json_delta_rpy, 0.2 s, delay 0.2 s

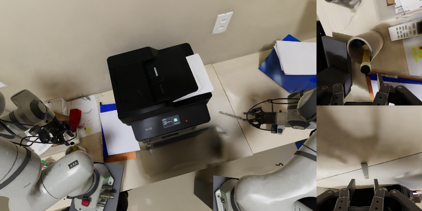R 453 -485 52, 18 77 -61, -97 23 1, 41. L 177 552 191, -40 -30 -87, 90 8 -44, 55. Camera 75 -13 1127, 35 9 -93, 11 -99 -5

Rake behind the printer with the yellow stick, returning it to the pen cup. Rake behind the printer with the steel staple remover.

{"right": {"position": {"x": 0.4, "y": 1.0, "z": -11.1}, "grip": 0.45}, "left": {"position": {"x": -6.5, "y": -1.8, "z": -13.3}, "grip": 0.58}}
